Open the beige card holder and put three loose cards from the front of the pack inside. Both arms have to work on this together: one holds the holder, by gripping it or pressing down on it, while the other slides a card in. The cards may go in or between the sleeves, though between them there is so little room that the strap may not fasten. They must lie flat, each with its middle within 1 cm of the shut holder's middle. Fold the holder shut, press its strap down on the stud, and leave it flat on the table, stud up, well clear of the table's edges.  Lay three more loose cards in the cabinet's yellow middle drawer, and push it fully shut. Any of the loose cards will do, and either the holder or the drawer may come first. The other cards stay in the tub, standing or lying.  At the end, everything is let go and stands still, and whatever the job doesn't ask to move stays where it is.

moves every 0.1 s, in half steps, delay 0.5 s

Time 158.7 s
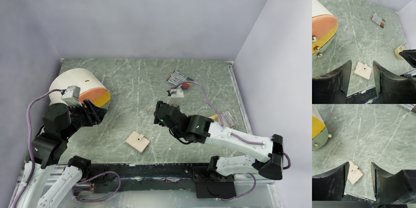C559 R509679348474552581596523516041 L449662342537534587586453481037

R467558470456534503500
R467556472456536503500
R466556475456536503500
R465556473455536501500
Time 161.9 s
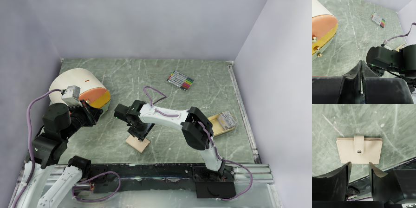C559 R486721335510599514583499444036 L449662342537534587586453481000

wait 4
R497514505
R496526509
R494534510
R496538509
R501534506
R504534501
R508534498
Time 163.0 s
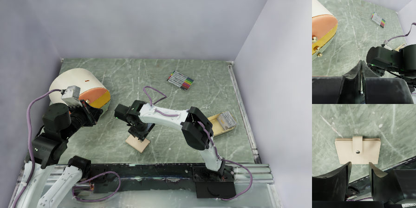C559 R487721335511599513583499444036 L449662342537534587586453481000

R510536498
R512538497
R511532496
R511526496
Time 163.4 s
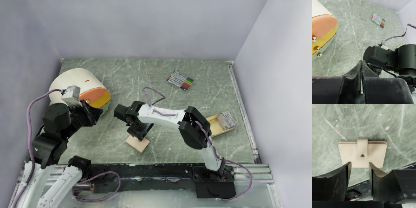C559 R485724337509599514582500443036 L449662342537534587586453481000

R509520496
R511518496
R513518495
R513518495
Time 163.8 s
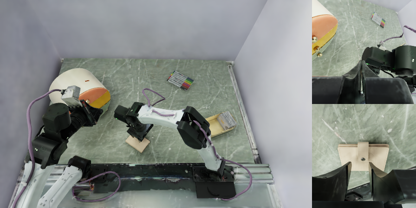C559 R485727337509599514582500443036 L449662342537534587586453481000

R511516496
R506508499
R506506499
R507506496
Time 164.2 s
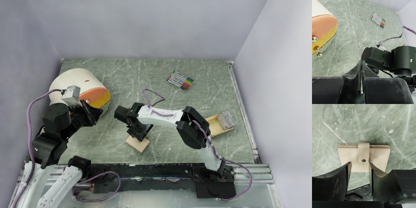C559 R484728337509599514582501443036 L449662342537534587586453481000

R507506496
R507506496
R506506499
R506506499
R506506499
R506506499
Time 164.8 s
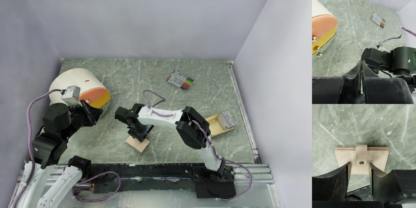C559 R485729337510599514582500443036 L449662342537534587586453481000

R505506497
R505506497498498498492
R506506499498498498492
R506506499498498498484
R505506497500500498484
R505506497500500498484
R504504499500500498487
R504504499500500498488
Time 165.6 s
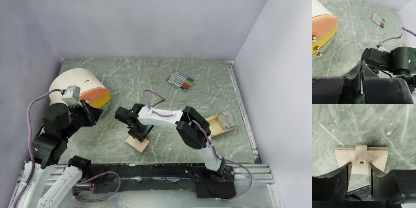C559 R485729337510599514583500444032 L449662342537534587586453481000

R504504499500500498492
R504504499500500498492
R504504499500500498492
R504504499
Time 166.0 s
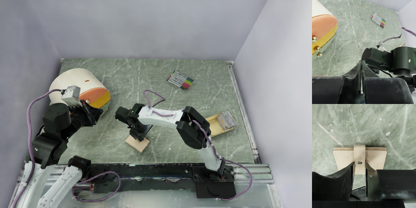C559 R486729336510599514583499445019 L449662342537534587586453481000

R504504499
R504504499
R504504499
R504504499
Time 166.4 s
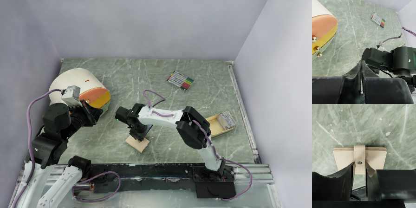C559 R486729336510599514583499445019 L449662342537534587586453481000

R504504499
R504504499
R504504499
R504504499
R504504499
R504504499
R504504499
R504488499 L512510497504510511500
R504470499 L523520493509520523500
R505454503 L531530491513528534500
R508438507500502500490 L527532494517530541500
R525440523500508500490 L522528499521528542500
R536446541501512504490 L521522504525528542500
R546450553504516507490 L524524505525528542500
R553452556504516507490 L526526507525528542500
R550456551504514509490 L526524507525528542500
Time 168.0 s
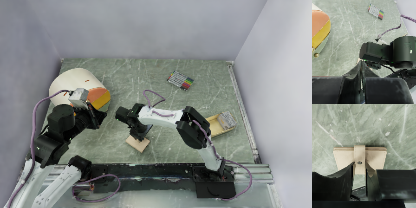C559 R487729336511598513583498445019 L454666339545537582587461470000

R542462550506512511490 L526524507525528542500
R522482534506506511490 L524524507525528542500
R505500523507502513490 L526524507525528542500
R486502513507498513490 L526526507525528542500
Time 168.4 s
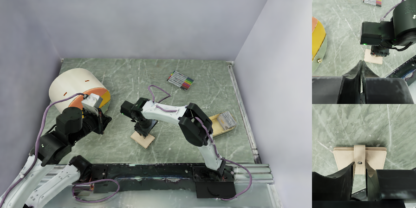C559 R494728342516598511579494439019 L459671337552540576585481451000

R486506509506500511490 L528526506525530540500
R486504509506500507490 L528526506527530539500
R487504507504500507490 L528524504527530539500
R488502509503500505490 L528524504527530539500
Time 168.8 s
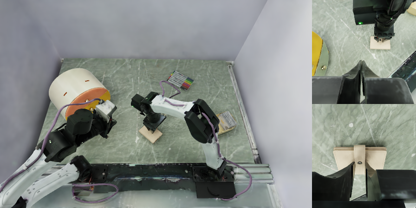C559 R503728348517598509575493434019 L464676336557545569577502436000

R488502509503500505490 L529522504524530538500
R487502507503500505490 L528524504524530538500
R487502507503500505490 L528524504524530538500
R487502507503500505490 L529524504524532538500
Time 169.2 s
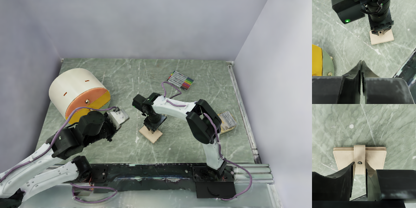C559 R503728349515598510575496434019 L469681334559551562561522424000

R487502507503500505490 L529524502524532538500
R487502507503500505490 L529524502524532538500
R488502509503500505490 L529522502524532536500
R487502507503500505490 L531518503526532535500
